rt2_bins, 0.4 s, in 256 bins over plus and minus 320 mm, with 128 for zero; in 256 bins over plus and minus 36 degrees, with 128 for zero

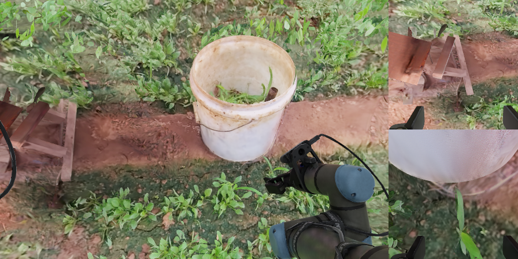R 489 -276 57, 44 35 -83, 62 -78 0, 87. L 374 382 422, 47 -2 -88, -2 -100 2, 88. Camera 76 -52 1014, 50 2 -87, 5 -100 0

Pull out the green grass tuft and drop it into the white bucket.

0 132 131 121 128 128 128 1 128 128 128 128 128 128 0
